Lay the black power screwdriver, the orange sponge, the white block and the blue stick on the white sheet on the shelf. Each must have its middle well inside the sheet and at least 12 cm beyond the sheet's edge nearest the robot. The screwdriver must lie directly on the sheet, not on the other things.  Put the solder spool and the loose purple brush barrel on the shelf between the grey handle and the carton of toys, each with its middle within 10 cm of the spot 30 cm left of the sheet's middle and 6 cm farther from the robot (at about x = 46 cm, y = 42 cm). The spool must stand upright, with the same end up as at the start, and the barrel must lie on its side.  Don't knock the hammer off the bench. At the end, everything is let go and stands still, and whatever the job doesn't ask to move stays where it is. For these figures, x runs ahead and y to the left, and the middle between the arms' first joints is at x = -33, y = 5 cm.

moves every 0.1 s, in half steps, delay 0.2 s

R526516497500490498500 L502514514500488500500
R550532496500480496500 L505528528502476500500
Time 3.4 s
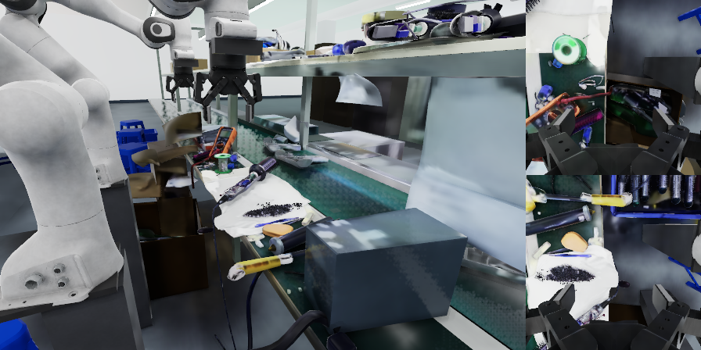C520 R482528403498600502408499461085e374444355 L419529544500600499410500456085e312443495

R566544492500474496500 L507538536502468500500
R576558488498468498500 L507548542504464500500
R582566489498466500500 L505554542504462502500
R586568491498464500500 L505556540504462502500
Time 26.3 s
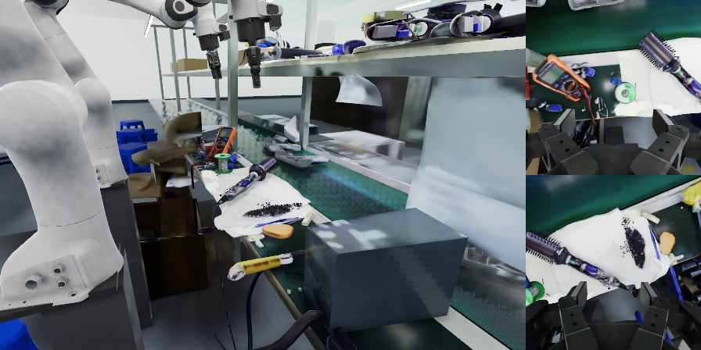C520 R496511455510599504503504400063e399436373 L453507548518598507533501405085e332438495

R517558471502512502500 L507550476
R519566467502514502500 L507556476498506496500
R517554475502512500500 L509546476498506496500
R519558475502512500500 L509548476498506498500
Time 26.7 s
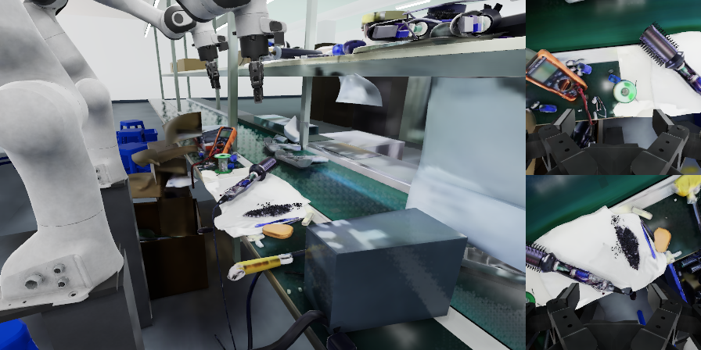C520 R498521448509600503496504400075e400436373 L452517547518598507532501405085e331438495

R523562475502512500500 L511550476
R527570471500514502500 L513558476500506498500
R525558477500510502500 L517548477498506498500
R527562475500512502500 L519552477498506498500
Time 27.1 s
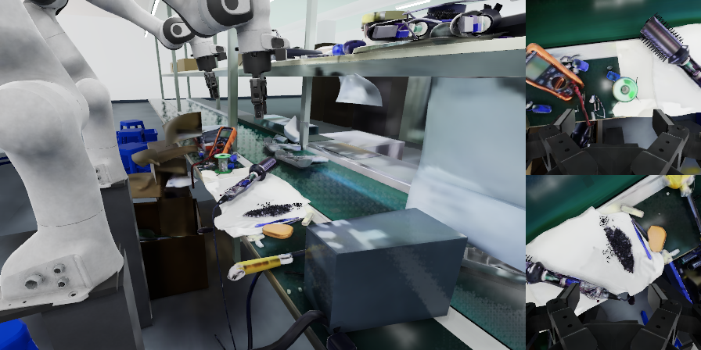C520 R500531442508600503488504401075e400436373 L450526545518598506531500405085e331438495

R529564473500512500500 L519556477498506498500
R531572467498514500500 L519562477498506498500
R529560475498510500500 L521552477498506498500
R529564473498510500500 L521554477498506498500
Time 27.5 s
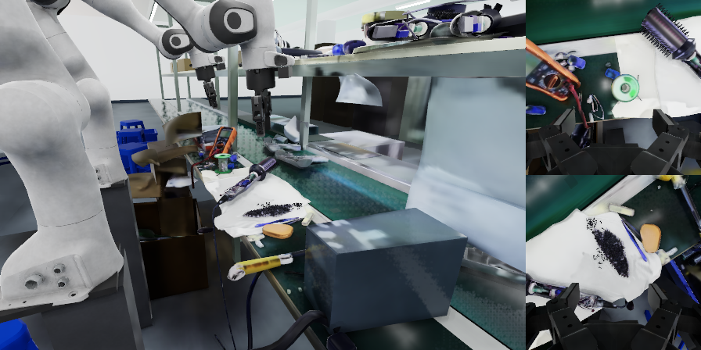C520 R502541436507600502480504402075e403436374 L449535544518598507530501405085e333438496

R531566471498510500500 L521556475498506498500
R533574467496512500500 L521564475498506498500
R531562473496510500500 L521552477496506498500
R533566473498510500500 L521556477496506498500
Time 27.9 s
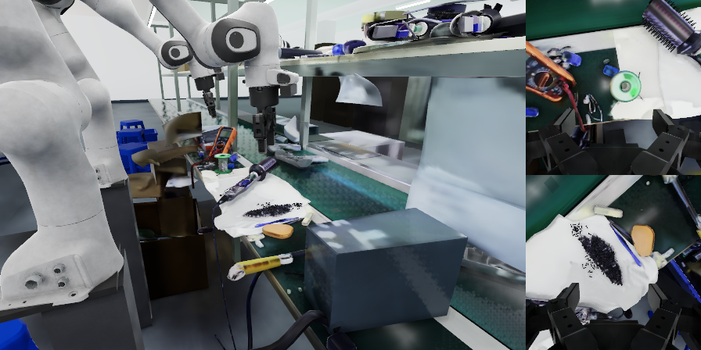C520 R504551430506600502472503404075e407436375 L447544543518598507529501404085e335437498

R533570473498510500500 L523558477496506498500
R535578467498512500500 L523564475498506498500
R531566475498508500500 L523554475
R531570475498508502500 L525558475
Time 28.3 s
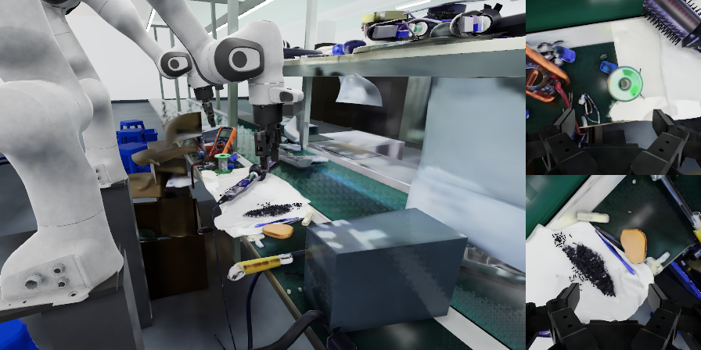C520 R506561423506600501465503406075e413436376 L446554542519598506528501404085e339436500

R533574475498508500500 L525560477
R535580471496510500500 L525566477498504500500
R533570477496508500500 L525558477
R531568483498506500500 L527554481
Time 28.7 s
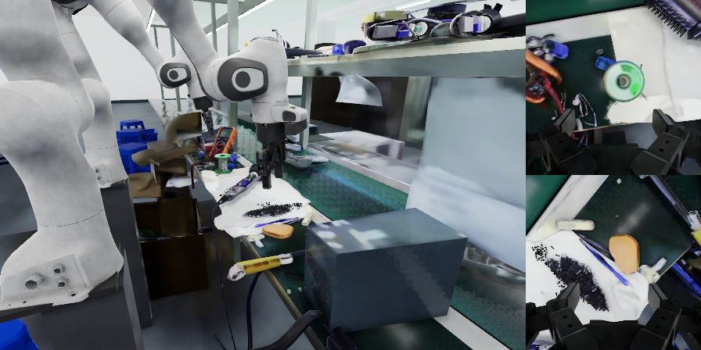C520 R508571417505600500459502409075e420438378 L445563540519598506526501404085e345436503

R528560491498504500500 L529546485
R526554495 L528540489498502500500
R524548497498500500500 L528534489
R524542499 L528528489
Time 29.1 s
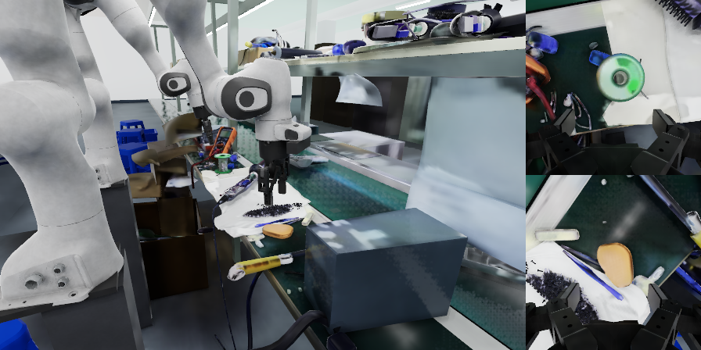C520 R509580413505600499454501411075e428439378 L445571539518598505525501403085e351436506

R524536501498500500500 L528524489
R526530501 L528520489
R526528503 L528518489
R526526503 L528518489
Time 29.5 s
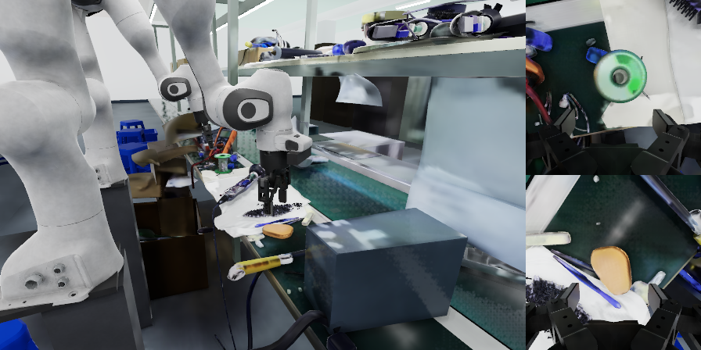C520 R509585411504600498452500412075e433441379 L445575538518598505524500403085e355437509

R528528503498498498500 L528518489
R526524503 L528514489
R526520505 L528510489
R526514507 L528506491
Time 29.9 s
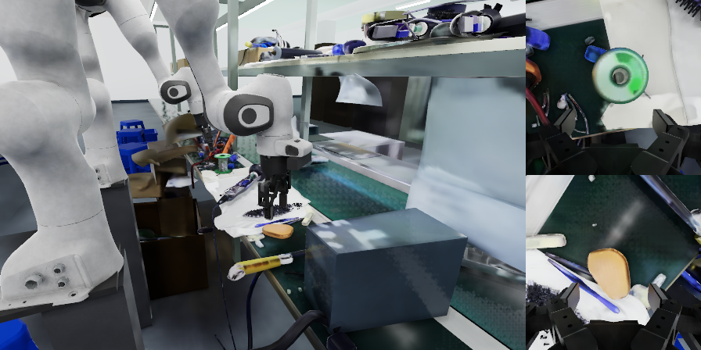C520 R510588410504600498451500413075e435442379 L444578538518598505524501403085e357437510

R526510509 L528502491
R526508509 L528500491
R526508509 L524500495
R522508509 L518500499
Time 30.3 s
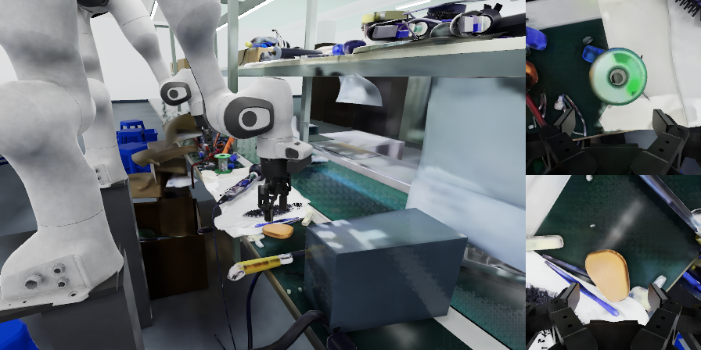C520 R510589410504600498451500413075e436442380 L445579537518598505524501403085e359437511

R516508509 L510500502
R510506508
R504502506
R500500504 L496500500
